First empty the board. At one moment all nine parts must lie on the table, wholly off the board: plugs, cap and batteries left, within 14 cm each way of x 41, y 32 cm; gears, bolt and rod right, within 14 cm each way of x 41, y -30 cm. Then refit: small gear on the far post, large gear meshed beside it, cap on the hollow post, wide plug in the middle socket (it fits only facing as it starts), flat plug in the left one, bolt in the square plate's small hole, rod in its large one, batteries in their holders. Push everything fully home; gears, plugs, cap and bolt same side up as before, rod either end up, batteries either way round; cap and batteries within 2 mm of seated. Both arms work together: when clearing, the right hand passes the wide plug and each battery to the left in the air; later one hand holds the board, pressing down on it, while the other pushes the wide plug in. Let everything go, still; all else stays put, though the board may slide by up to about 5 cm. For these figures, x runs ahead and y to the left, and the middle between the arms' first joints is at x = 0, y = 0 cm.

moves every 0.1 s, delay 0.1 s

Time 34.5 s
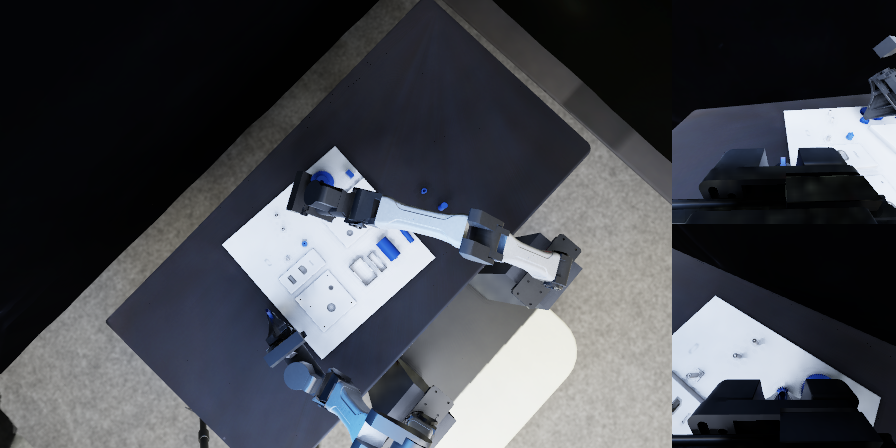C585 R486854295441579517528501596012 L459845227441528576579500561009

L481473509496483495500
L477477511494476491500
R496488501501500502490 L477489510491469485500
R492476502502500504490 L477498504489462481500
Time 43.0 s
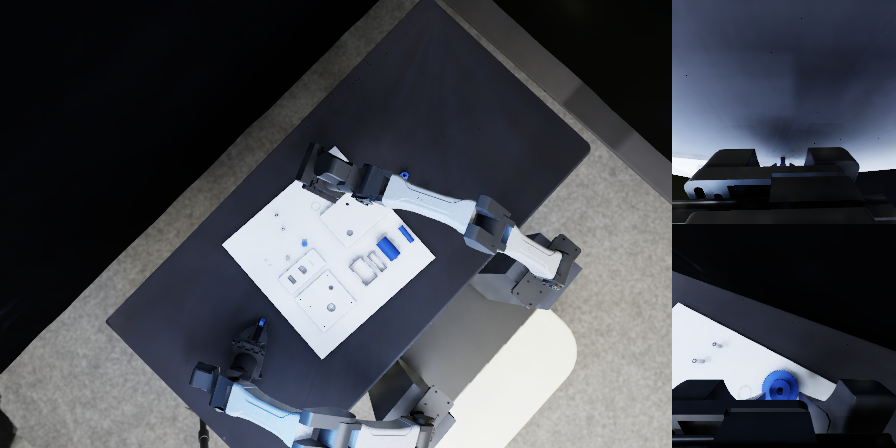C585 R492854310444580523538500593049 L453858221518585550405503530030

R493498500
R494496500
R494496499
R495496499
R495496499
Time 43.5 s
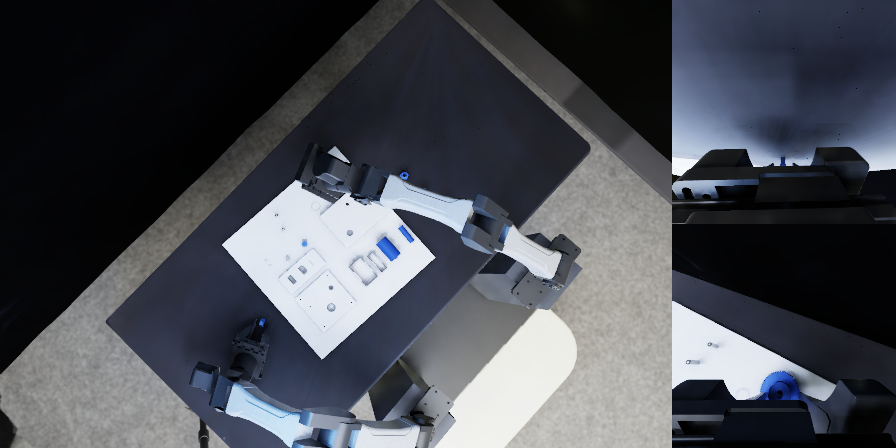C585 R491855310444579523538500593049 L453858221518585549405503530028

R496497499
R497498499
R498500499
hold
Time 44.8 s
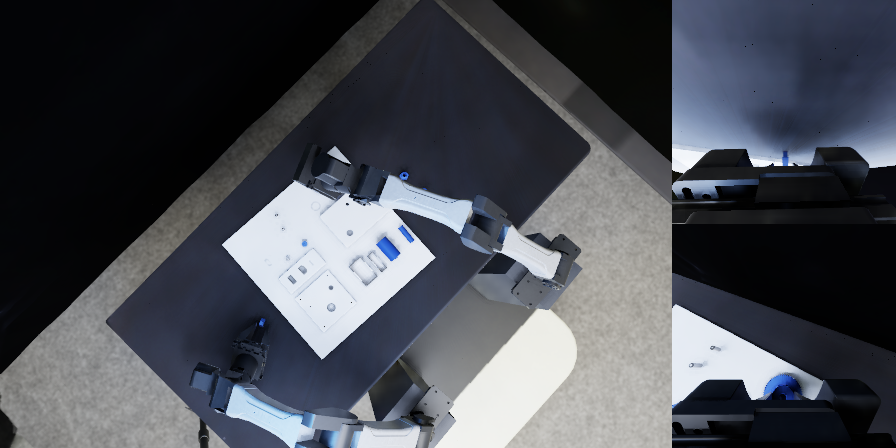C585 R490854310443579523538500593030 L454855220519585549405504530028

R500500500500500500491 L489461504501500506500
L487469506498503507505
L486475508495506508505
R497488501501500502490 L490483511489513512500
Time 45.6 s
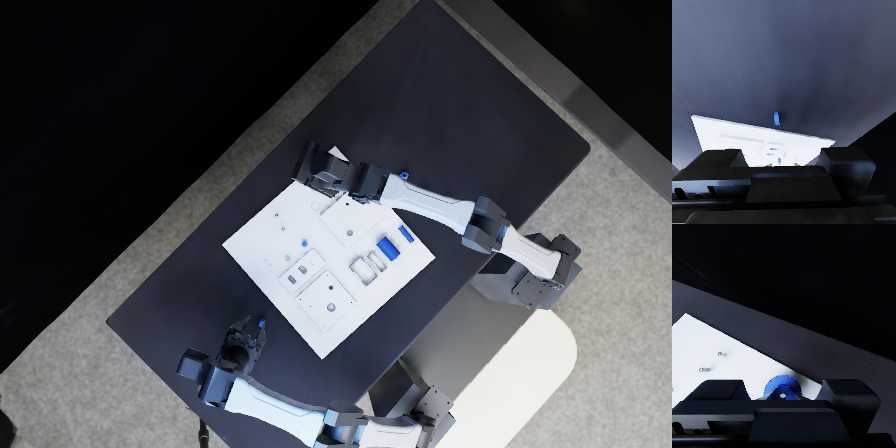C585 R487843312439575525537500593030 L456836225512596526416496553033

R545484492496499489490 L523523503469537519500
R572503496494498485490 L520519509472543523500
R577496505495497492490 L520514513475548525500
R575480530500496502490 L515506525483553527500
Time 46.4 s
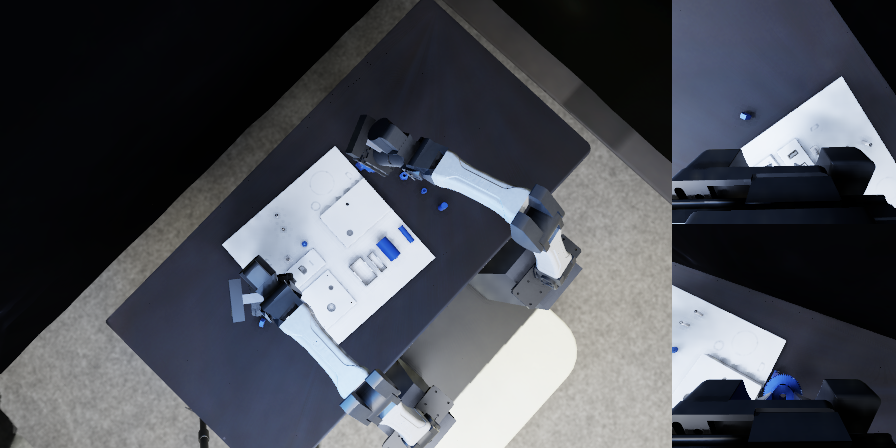C585 R526844327446581523538500592030 L470843245468595505504496600033

R525531510500490503490 L520500543498563516500
R509521499500491504490 L520501543501560515500
R503517495500493503490 L522502543503558512500
R504513493499495501490 L521508535503549508500
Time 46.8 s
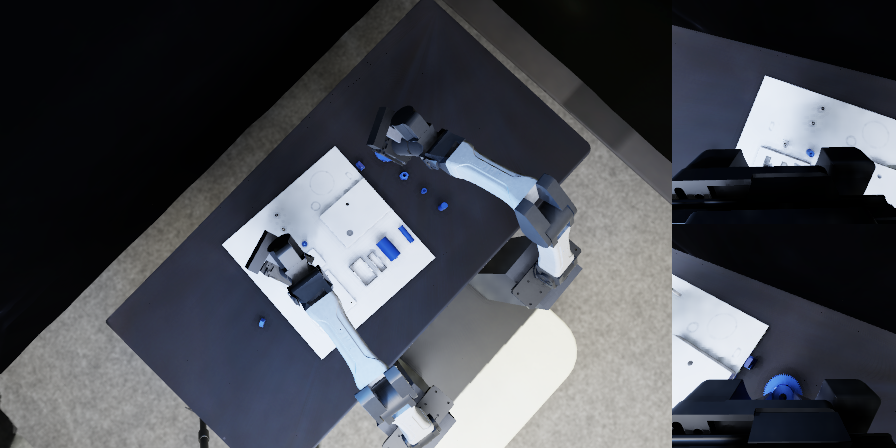C585 R531852330441578521532499595030 L473843260460587530559499581033

R506510493498497500490 L519513531503541506500
R506507494498497499490 L516518519502528503500
R505506495498498499490 L513520512500518500500
R505505495498498499490 L511515507500511499500
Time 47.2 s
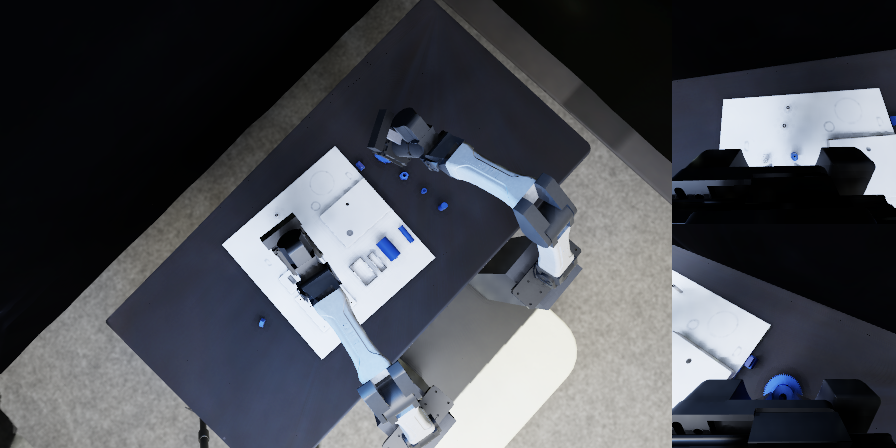C585 R531853330441578521531499595030 L476846266466583544580501560033

R505505496498498500490 L508508507501507499500
R505505495498498499490 L509508506500505498500
R504503497 L508506506500504498500
L508505506500503498500
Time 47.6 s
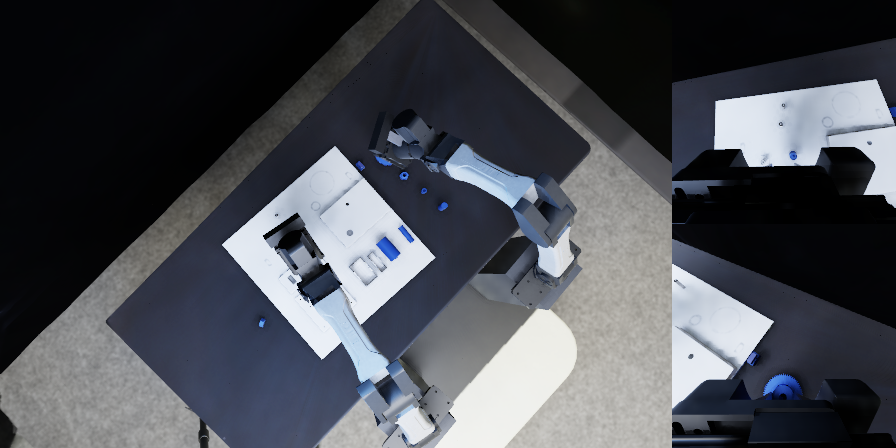C585 R532855328441579518529500596030 L476848266468583545583501556033

R502499501 L508505506500503498500
R502500501 L507505506500503498500
L505505504
L502505502
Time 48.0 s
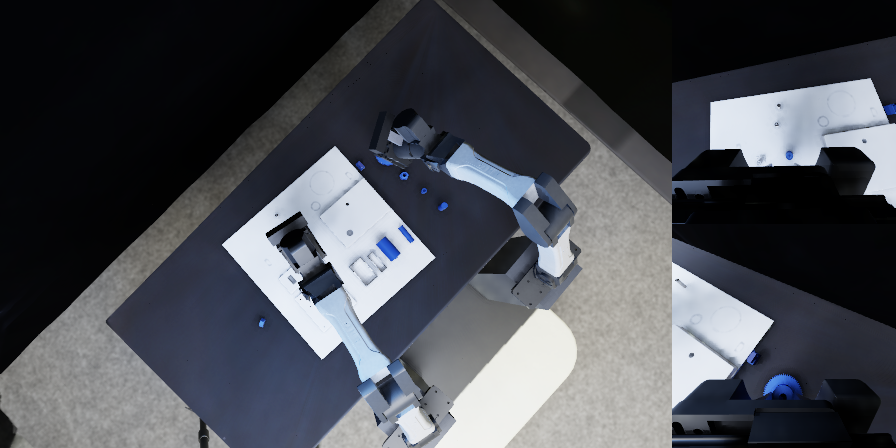C585 R532855329441579518529500596030 L478848267470583547584500554033

L499504501
L499504501
L499504501
L498504501
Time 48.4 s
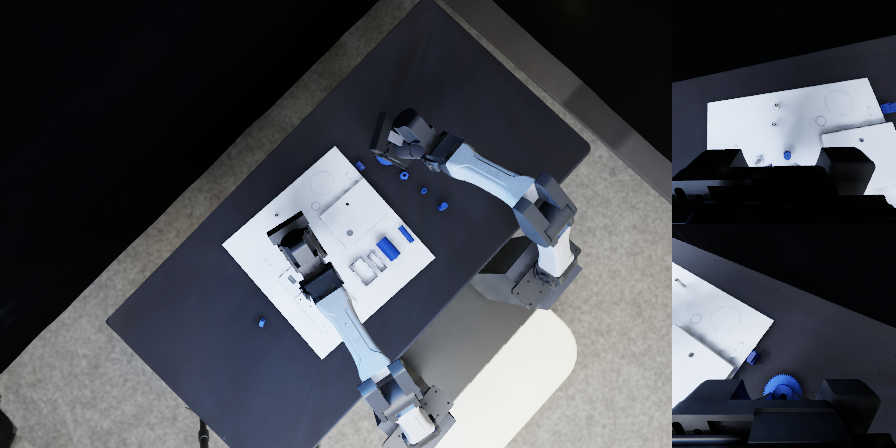C585 R532855329441579518529500596030 L479848268471583547584499554033

L498503501
L498500501
L498497501
L498496502
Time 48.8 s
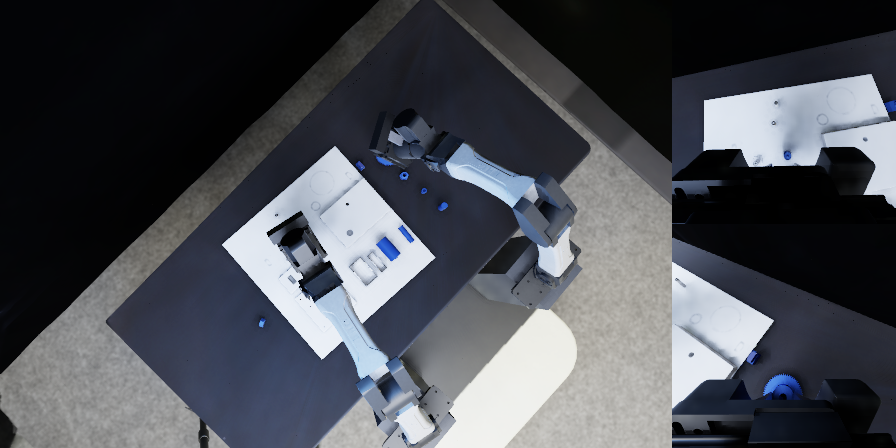C585 R532855329441579518529500596030 L479850267471584546584499554033

L498496501
L499498500
hold
hold
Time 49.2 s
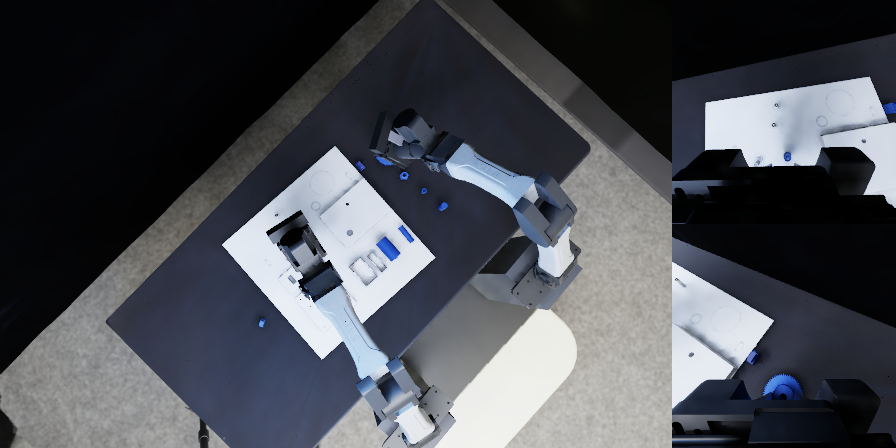C585 R532855329441579518529500596030 L478849268471584546584499554033

R500501500 L501508502
R500504500 L502516505499500500500
R500503500 L503522507
R499502501 L504527507499500500500
R498500502500500501521 L503519505
R498500502500500501521 L503512500
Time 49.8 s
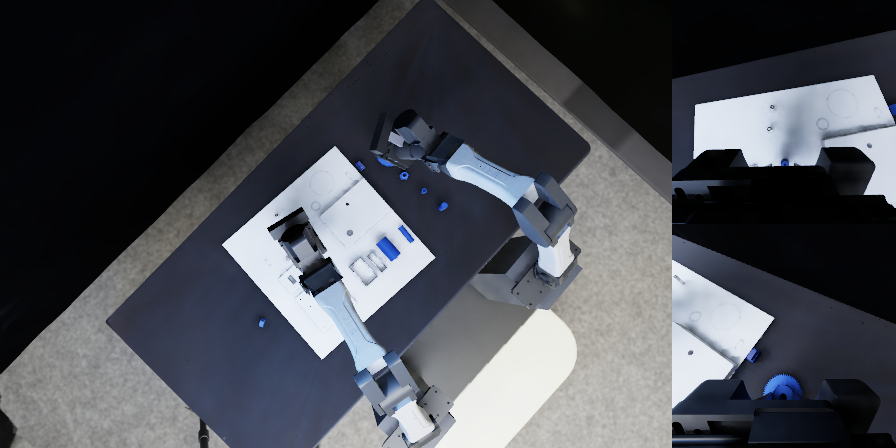C585 R533856328442580517529500596034 L478854271471583548585499552033

R497500502500500501516 L503510496
R497500502 L503510496
R497500501 L503510496
R497500501 L504510495
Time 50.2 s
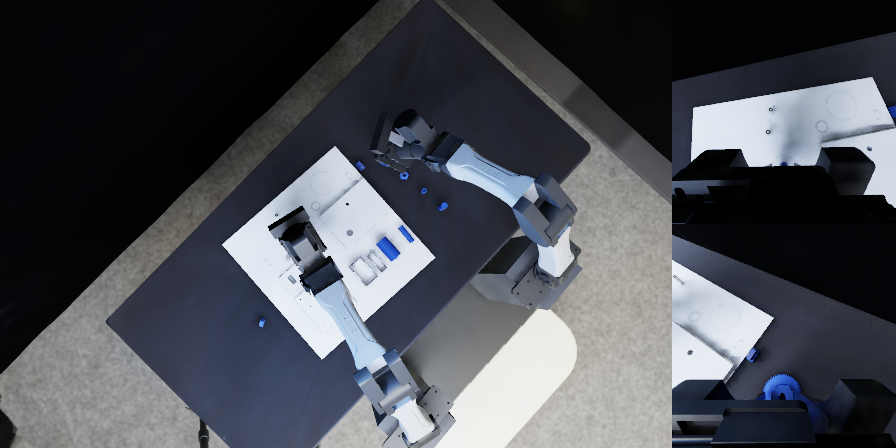C585 R533856328442579517529500596050 L478854271471583548585499552033

R498500501 L503509495
R495488504502500503500 L502506497
R491475507504500504500 L500503499
R490460508504501505500
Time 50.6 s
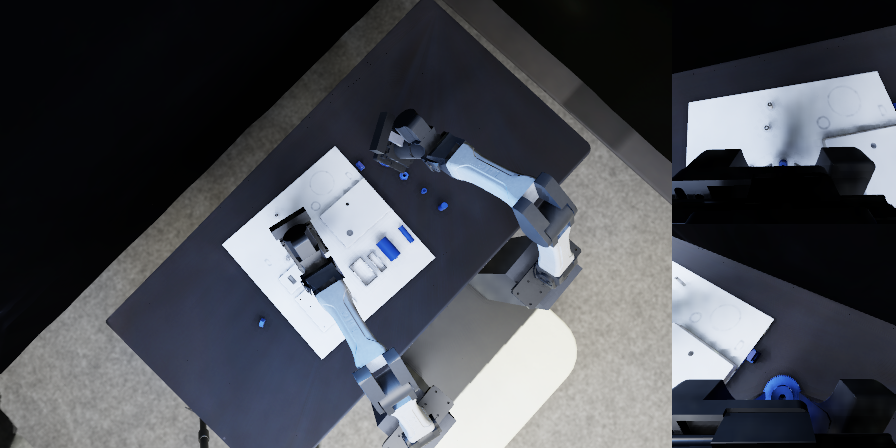C585 R532856328441579517529501596050 L479856270471584546585500553033

R489444509505501506500
R497455494503504504500
R506468480501507502500
R487481468505521508482
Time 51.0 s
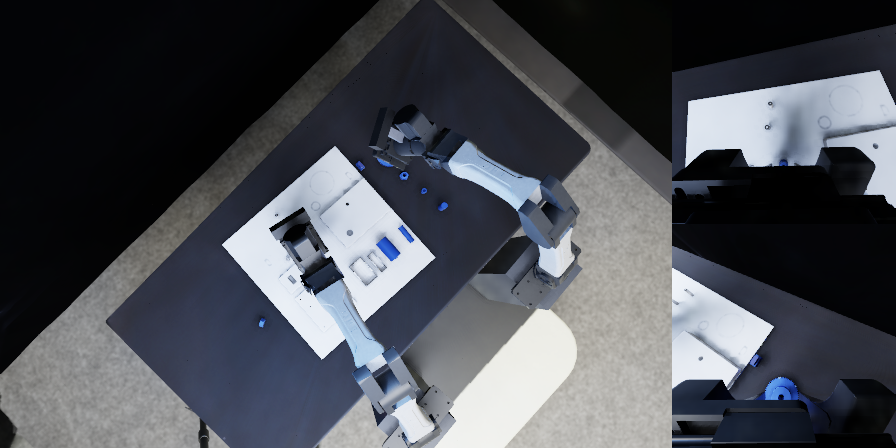C585 R532847328440578519531501595050 L479857270471584546585500553033

R465494458510533514482
R450497454512540520494
R452496459512545523507
R476499484509538517500
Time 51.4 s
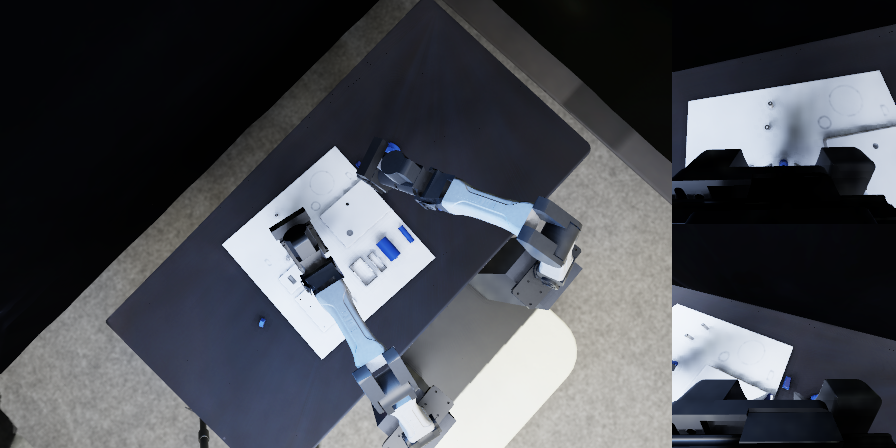C585 R512844311431558544553498585031 L479857270471584546585500553033

R500513503504529508500
R517523513500520499500
R517519512500513497500
R511509506500508498500
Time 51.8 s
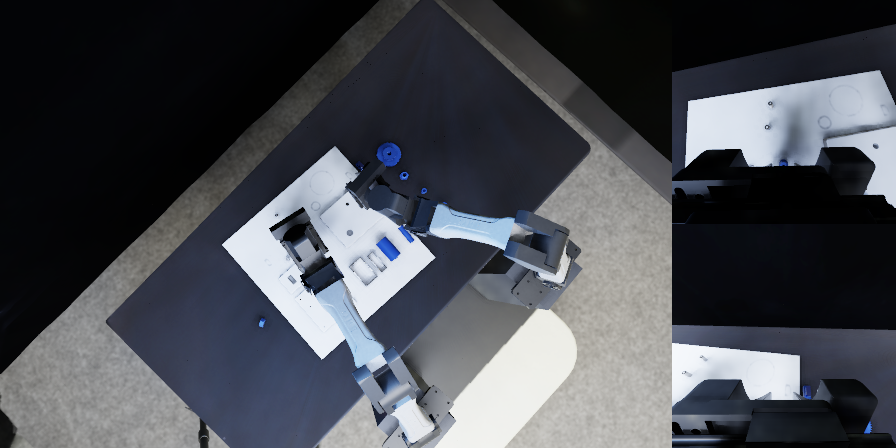C585 R510847311438551559569500572031 L479857270471584546585500553033

R508505504501506499500
R507505503500504498500
R506505502500504498500
R505505501500503498500
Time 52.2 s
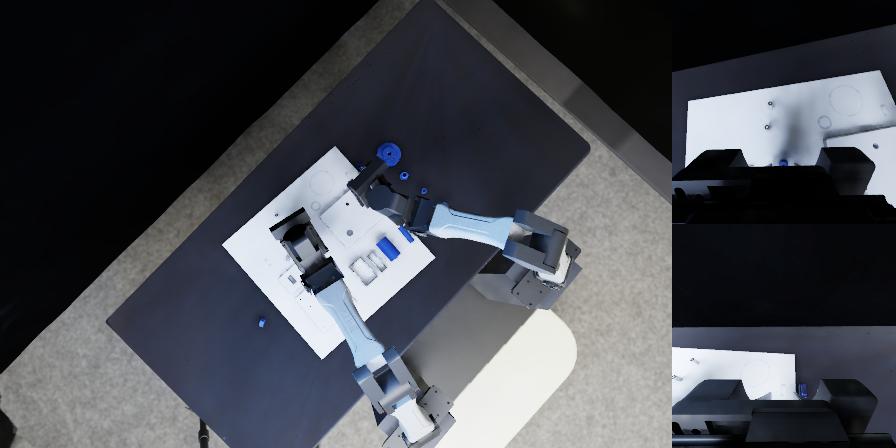C585 R511846312440551562572500570031 L479857270471584546585500553033

R504504500
R503504499
R502504498
R500503498
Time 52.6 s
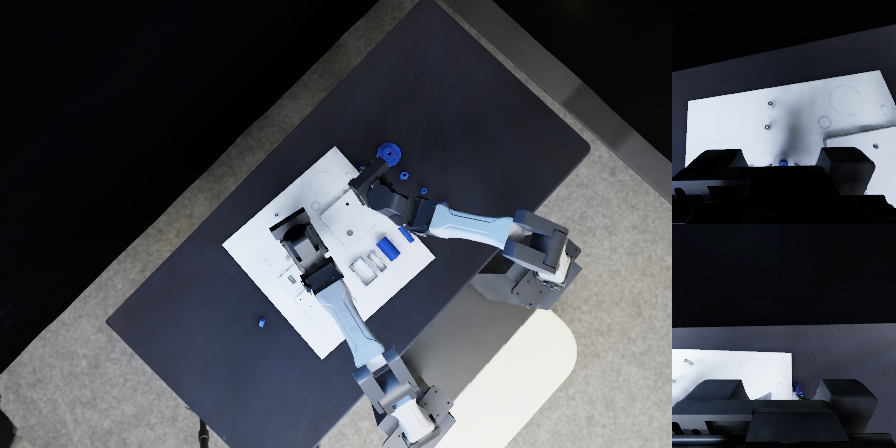C585 R512847312442551563573499568031 L479857270471584546585500553033

R500502499
hold
hold
hold
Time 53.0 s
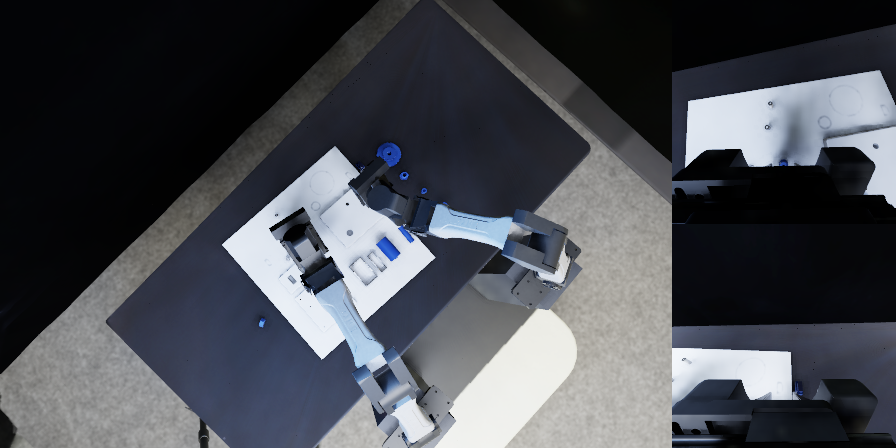C585 R512848312442552563573499568031 L479857270471584546585500553033

R493490502500499502500 L500499500501500500479
R487481506499499503500 L500499500501500500479
R486478508497499501500 L500499500501500500492
R483474511495499501500
